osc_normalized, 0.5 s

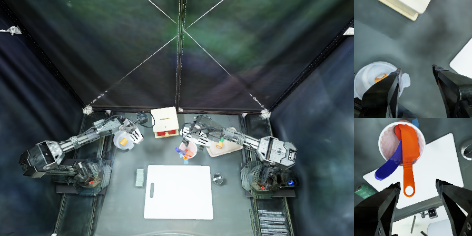R 117 -81 217, -13 2 -99, -41 -91 4, 49. L 194 210 149, 11 -25 -96, -74 -67 9, 46. Camera -165 8 1134, 44 -1 -90, 2 -100 2

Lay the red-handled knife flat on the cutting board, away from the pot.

[-0.046, 0.113, 0.003, -0.005, 0.018, 0.003, -0.55, -0.005, -0.003, -0.004, 0.005, 0.001, -0.003, -0.49]
